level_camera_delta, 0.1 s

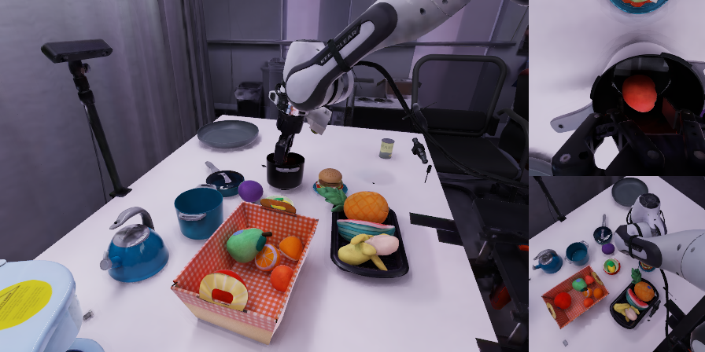R 46 425 812, -16 99 5, -30 0 -95, 54. Camera 494, 0 50 87, 100 1 0

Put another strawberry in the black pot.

R504465493500501499499
